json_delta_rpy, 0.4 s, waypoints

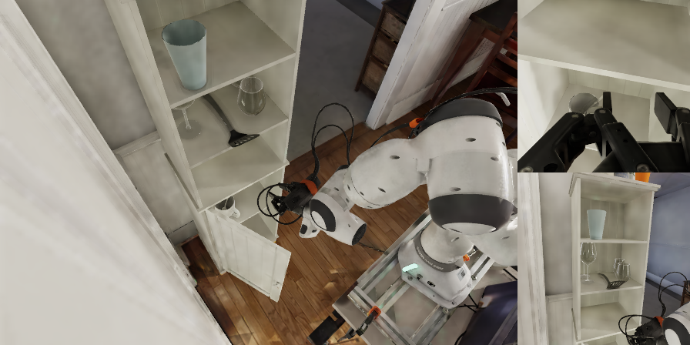R 463 211 415, 89 8 -44, 10 -99 3, 46. Camera 79 605 1396, 41 -34 -85, -63 -77 0

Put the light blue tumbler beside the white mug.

{"arm": {"position": {"x": -11.5, "y": 10.4, "z": 200.1}, "rotation": {"roll": 2.2, "pitch": 1.3, "yaw": -6.3}}}
